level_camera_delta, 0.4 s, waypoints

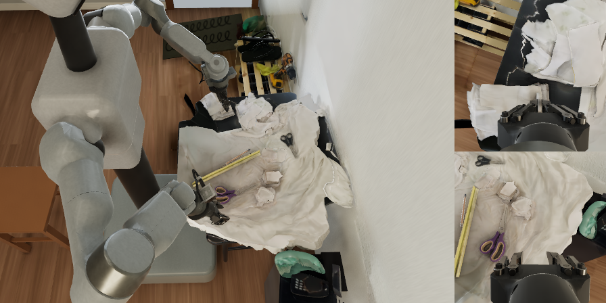R -7 1083 419, 41 88 23, 48 0 -88, 46. L -2 1202 966, 16 98 7, 42 0 -91, 9. Camera 1239, 0 85 53, 100 0 0

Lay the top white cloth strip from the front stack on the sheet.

R501501501500500500501 L495480490500501498491
